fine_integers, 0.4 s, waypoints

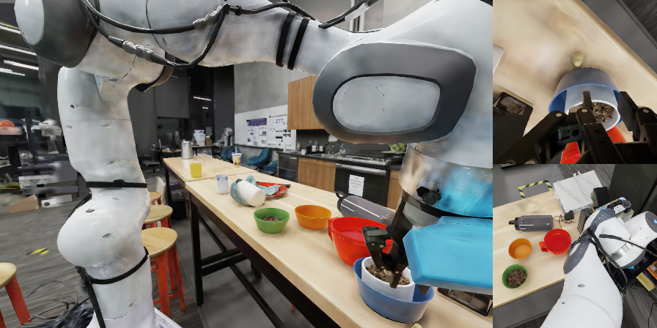R 508 133 103, -8 36 -93, -98 -21 0, 32. Camera 440 -202 320, -50 85 -15, 87 50 -3
50832,13262,10308,-22306,18113,4331,3247

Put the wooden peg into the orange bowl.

53819,11728,8941,-22472,17461,4810,3150
